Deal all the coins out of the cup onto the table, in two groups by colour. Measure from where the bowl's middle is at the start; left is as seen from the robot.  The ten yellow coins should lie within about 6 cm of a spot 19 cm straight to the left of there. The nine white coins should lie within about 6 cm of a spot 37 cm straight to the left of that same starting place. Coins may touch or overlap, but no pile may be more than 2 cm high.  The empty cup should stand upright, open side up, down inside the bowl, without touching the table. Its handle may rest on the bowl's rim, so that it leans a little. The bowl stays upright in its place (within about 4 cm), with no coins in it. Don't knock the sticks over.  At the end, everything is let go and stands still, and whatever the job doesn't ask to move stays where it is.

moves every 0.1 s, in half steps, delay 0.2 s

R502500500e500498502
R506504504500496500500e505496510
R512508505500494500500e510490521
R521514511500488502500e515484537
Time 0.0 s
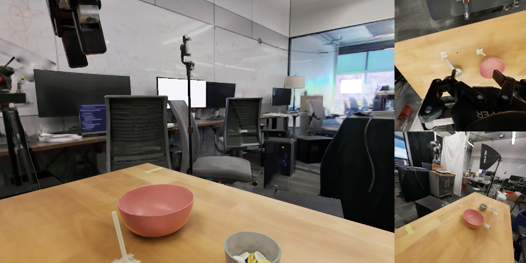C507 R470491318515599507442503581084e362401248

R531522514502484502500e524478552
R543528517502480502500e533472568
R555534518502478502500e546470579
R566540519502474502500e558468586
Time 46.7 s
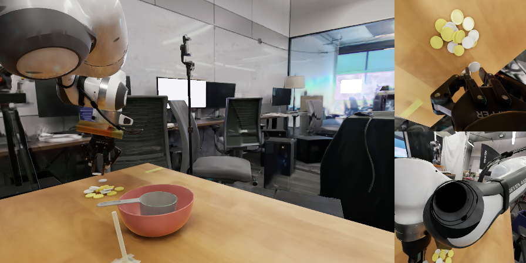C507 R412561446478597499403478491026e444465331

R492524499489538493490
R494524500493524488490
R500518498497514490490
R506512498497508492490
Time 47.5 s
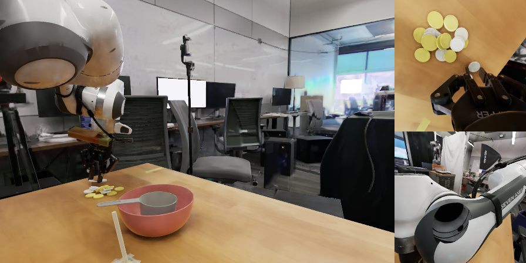C507 R410568447478598498404478517034e441468334

R527442484495520512500
R546444469490534505500
R553460456488536497500
R544470449487534493500
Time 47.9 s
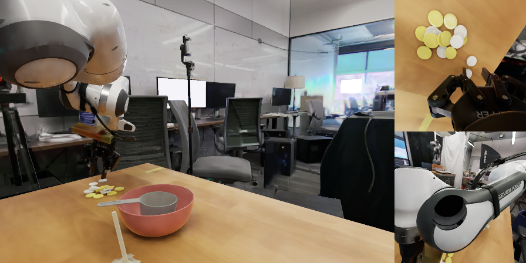C507 R412564448474597501406474522040e442468333

R534476447487530489500
R532480449489530487500
R537486451491530483500
R543492453492530478500
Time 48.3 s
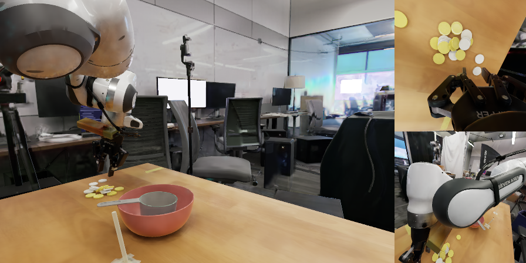C507 R419561445475597501410476538040e446465329

R547496452492530477500
R547496452494530474500
R547498454494530476500
R547500454494530476500
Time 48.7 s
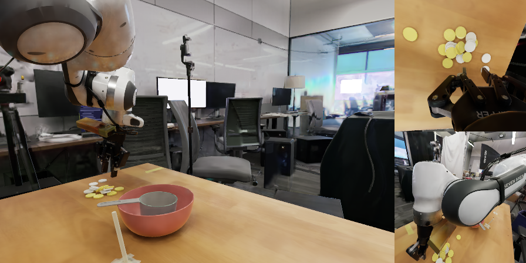C507 R424561442482598501415483551040e447461327

R547504454494528478500
R545506455495528480500
R533502461497522484500
R525504464497520486500
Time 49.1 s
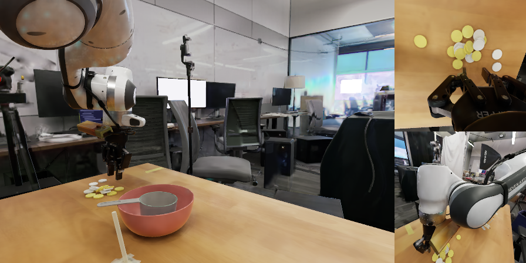C507 R430563439490599501422491562040e448457325

R522508468497520488500
R518510471497520488500
R518510471497518490500
R516510473497516490500
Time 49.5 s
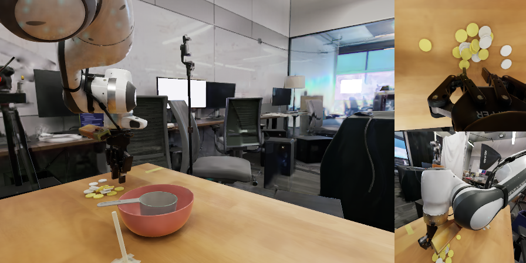C507 R434565437494600501428495569040e448456325

R514508475497516490500
R514508477497516488500
R510504477497512490500
R507500479497508490500
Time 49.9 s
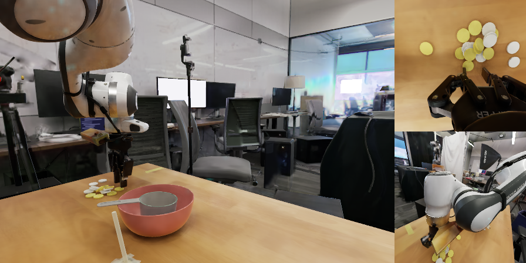C507 R435568436495600501433496574040e448456325

R505494482497506492500
R505492482497504492500
R505492482497504492500
R505492482497504492500
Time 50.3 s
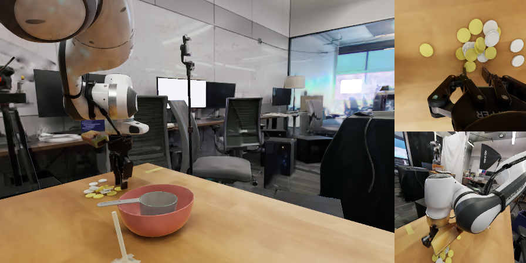C507 R436569435496600501435497576040e448456325

R503494484498502494500
R501494488
R502496494
hold
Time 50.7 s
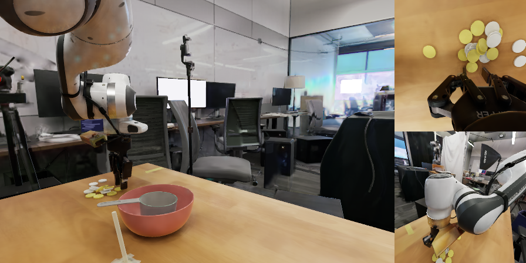C507 R436569434499600500437499577040e448455324

hold
hold
hold
hold
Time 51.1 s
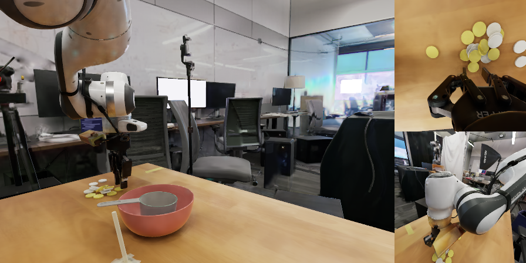C507 R437568433500600499437501577040e448453324

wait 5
R496506502
R496512500
R496516500
R498520502
R498520504
R500518506
R500514506
R501510508
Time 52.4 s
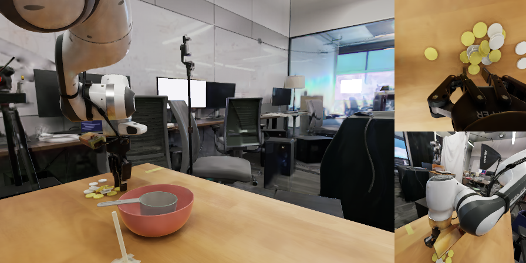C507 R436570432499600499437500577040e448454324

R501510508
R501510508
R501510508
R501510508
R500510506
R500510504
